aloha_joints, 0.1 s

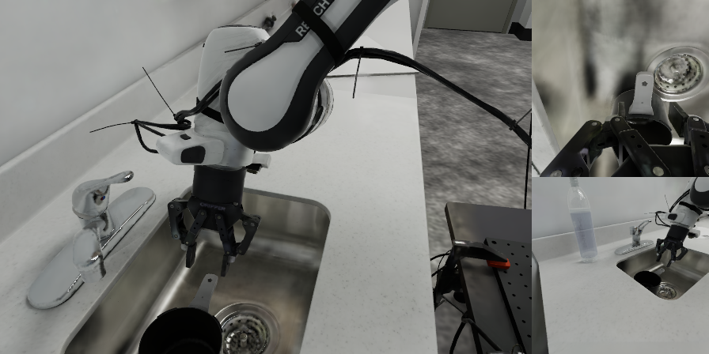R joints -23 33 27 -115 11 150 -100, 627 88 -34, 8 34 -94, -100 0 -9, 52. Camera 452 448 406, 18 -80 -58, -97 -23 0
[-0.398, 0.582, 0.473, -1.999, 0.195, 2.618, -1.754, 0.59]

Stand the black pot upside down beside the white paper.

[-0.385, 0.608, 0.467, -1.994, 0.186, 2.639, -1.748, 0.59]
